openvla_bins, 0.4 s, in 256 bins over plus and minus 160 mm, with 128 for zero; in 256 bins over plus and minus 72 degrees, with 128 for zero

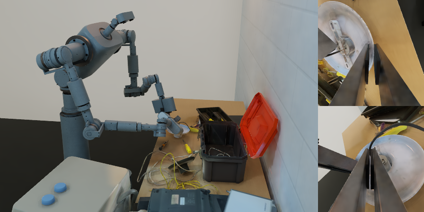R 108 116 2004, 31 13 94, 68 66 -31, 1. L 65 121 2063, 26 96 14, -73 11 67, 7. Camera 878, 0 -94 -34

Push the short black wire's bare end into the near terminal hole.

128 130 128 128 128 127 0 128 128 128 128 128 128 0
